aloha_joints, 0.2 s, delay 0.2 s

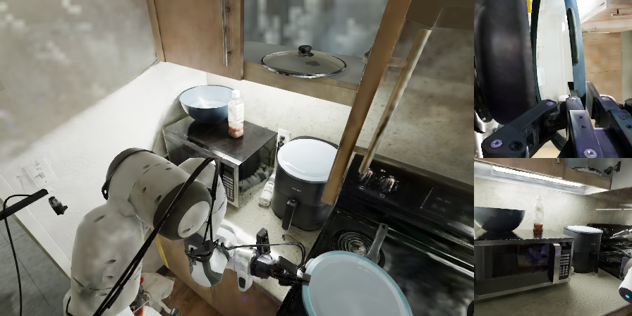R joints -13 20 6 -149 -108 82 -98, 395 -316 170, 14 -98 17, -6 16 99, 13. Camera -5 -322 883, 68 42 -61, 53 -85 0
[-0.233, 0.349, 0.105, -2.594, -1.879, 1.428, -1.715, 0.14]

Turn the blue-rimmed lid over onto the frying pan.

[-0.231, 0.420, 0.104, -2.545, -1.882, 1.434, -1.729, 0.00]
